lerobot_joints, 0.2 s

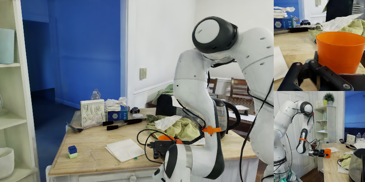R joints -33 35 30 -156 -132 75 -5, 431 -203 46, 58 -82 -3, -82 -58 0, 76. Camera 85 557 493, 56 -80 -22, -82 -57 2
{"j1.pos": -33.0, "j2.pos": 34.6, "j3.pos": 30.2, "j4.pos": -156.0, "j5.pos": -132.2, "j6.pos": 75.1, "j7.pos": -5.0, "grip.pos": 87}

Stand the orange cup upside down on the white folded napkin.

{"j1.pos": -33.6, "j2.pos": 34.3, "j3.pos": 30.3, "j4.pos": -155.2, "j5.pos": -132.7, "j6.pos": 77.4, "j7.pos": -5.6, "grip.pos": 40}
